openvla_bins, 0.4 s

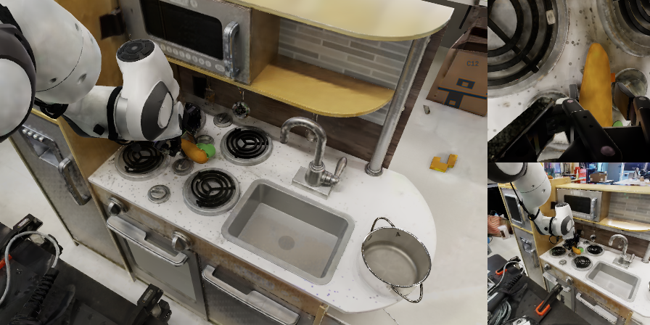R -142 -41 1017, 14 46 88, 60 -74 30, 42. Camera 832, 0 -65 -76

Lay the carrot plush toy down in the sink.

128 128 128 128 128 127 8
